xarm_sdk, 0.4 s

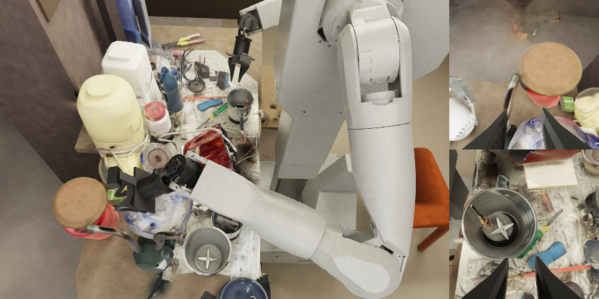R 249 -226 166, 18 58 -79, 97 3 24, 28. L 539 384 355, 82 11 -57, 13 -99 0, 36. Camera 270 739 1152, 1 -54 -84, -100 -2 0
right.set_servo_cartesian([248.6, -225.9, 165.6, 163.2, -34.0, 101.5])
right.set_gripper_position(265)
left.set_servo_cartesian([539.3, 384.2, 355.3, 179.8, -55.3, 7.7])
left.set_gripper_position(339)

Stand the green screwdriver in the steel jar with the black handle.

right.set_servo_cartesian([281.9, -220.5, 155.8, 165.2, -23.4, 87.8])
right.set_gripper_position(275)
left.set_servo_cartesian([539.2, 384.0, 355.1, 179.7, -55.3, 7.7])
left.set_gripper_position(341)
